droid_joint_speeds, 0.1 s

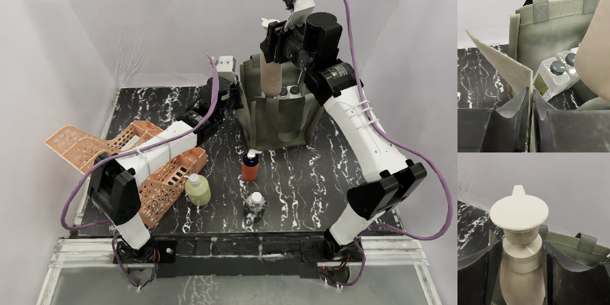R joints 22 98 113 -20 -2 1, 474 -99 433, 91 41 -9, 41 -91 0, 46. L joints -39 100 85 4 -18 -18, 444 -11 282, 92 -36 -18, -31 -92 23, 3. Camera -125 10 846, 51 2 -86, 0 -100 -2

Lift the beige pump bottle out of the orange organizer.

[-0.10, -0.38, -0.22, -0.21, 0.03, -0.02, 0.99, 0.00, 0.00, 0.00, 0.00, 0.00, 0.00, 1.00]
